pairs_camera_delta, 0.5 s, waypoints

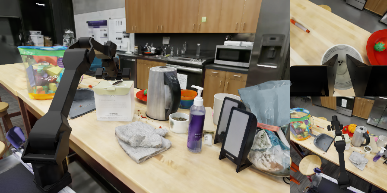R -164 -89 1028, 9 46 89, 99 2 -11, 17. Camera 362, -1 -95 -33

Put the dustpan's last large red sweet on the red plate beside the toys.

position x=-51 y=-14 z=-58 rotation rx=-8.3 ry=-20.3 rz=-22.4 grip=+1
